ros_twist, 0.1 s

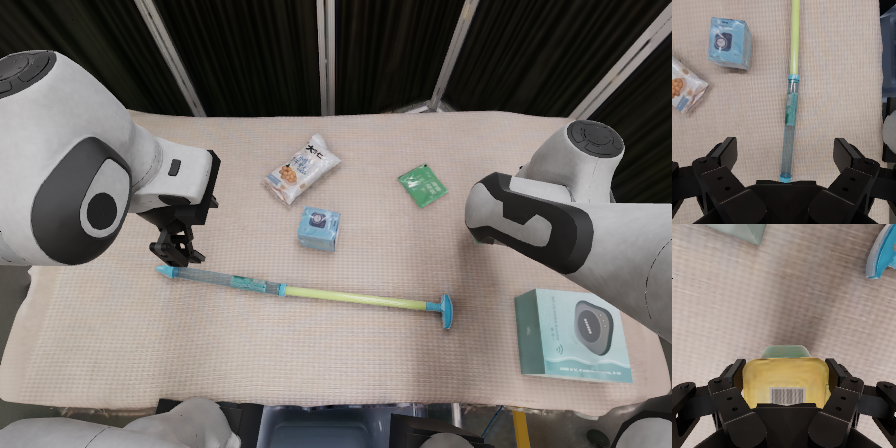R 468 -310 120, 0 -2 -100, -37 93 -2, 69. L 332 220 292, -1 -16 -99, -100 -3 2, 85. Camera 146 -15 848, 37 5 -93, 13 -99 0

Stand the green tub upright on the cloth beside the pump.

right_twist: {linear: {x: -0.014, y: 0.145, z: 0.173}, angular: {x: 0.02, y: 0.00, z: 1.05}}
right_gripper: {position: 0.029}
left_twist: {linear: {x: 0.067, y: -0.134, z: -0.008}, angular: {x: -0.68, y: -0.03, z: 0.13}}
left_gripper: {position: 0.085}
